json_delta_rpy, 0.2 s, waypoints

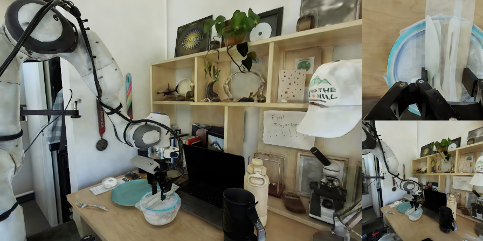R 470 23 103, -2 1 -100, -13 99 2, 51. Camera 85 -560 504, 65 75 -12, 75 -66 0

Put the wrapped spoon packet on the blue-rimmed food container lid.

{"arm": {"position": {"x": 8.8, "y": -3.2, "z": -5.9}, "rotation": {"roll": -0.6, "pitch": -1.5, "yaw": 0.2}, "grip": 0.13}}
